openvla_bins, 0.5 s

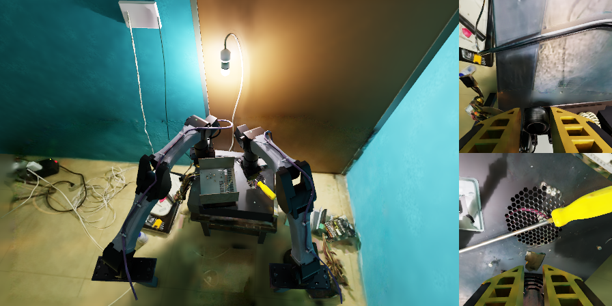R 81 92 1026, 0 60 80, 34 75 -56, 15. L -108 51 1061, 3 62 78, 100 -5 0, 24. Camera 961, 2 -55 -83

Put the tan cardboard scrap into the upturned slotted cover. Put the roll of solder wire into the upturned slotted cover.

132 123 94 153 102 85 31 116 107 113 138 157 144 57
